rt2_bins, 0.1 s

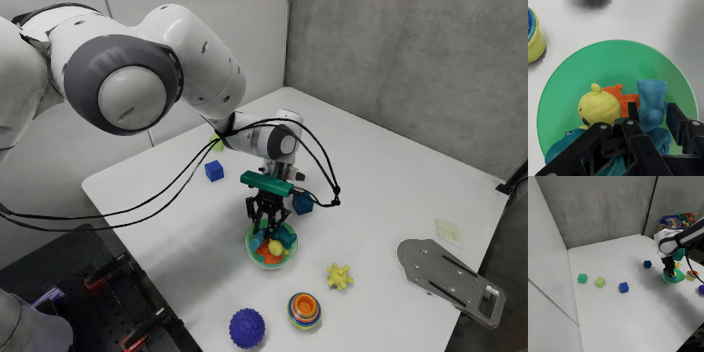R 530 -86 90, -52 -21 -83, -29 96 -7, 33. Camera 195 -399 750, 53 49 -69, 69 -72 2

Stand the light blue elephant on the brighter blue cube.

0 127 128 129 128 128 128 169
